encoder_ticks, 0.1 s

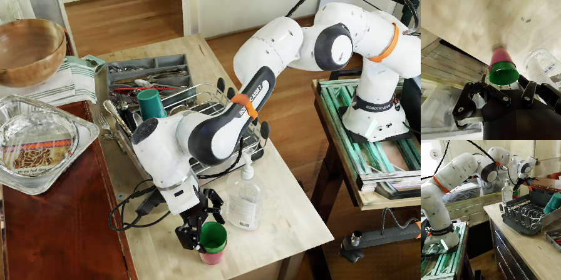R joints 14 61 33 -52 -2 99 -111, 581 462 101, -39 29 -88, -59 -81 -1, 85. Camera 644 981 1035, -7 -67 -74, -99 11 0
2202,2743,2423,1460,2029,3170,790,85

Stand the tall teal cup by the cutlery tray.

2199,2633,2400,1361,1992,3218,824,85
